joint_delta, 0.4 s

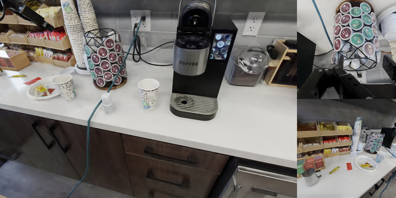R joints -29 -28 25 -152 -17 167 35, 533 -55 339, 61 -28 -74, 41 91 -1, 67. Camera 67 -593 473, 75 26 -62, 30 -95 -3

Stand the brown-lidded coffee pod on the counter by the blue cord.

R155446854530393600776501
